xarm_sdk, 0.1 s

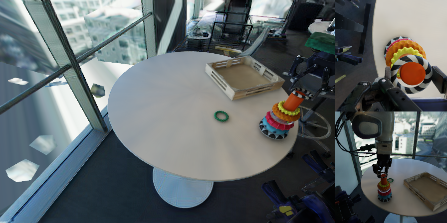R 431 -70 205, -3 12 -99, 97 23 0, 62. Camera 283 505 537, 61 -33 -72, -48 -88 0
arm.set_servo_cartesian([430.6, -69.6, 205.2, -179.9, -7.4, 103.0])
arm.set_gripper_position(593)

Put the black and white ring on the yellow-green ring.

arm.set_servo_cartesian([434.7, -66.4, 190.4, -179.7, -8.0, 102.9])
arm.set_gripper_position(211)
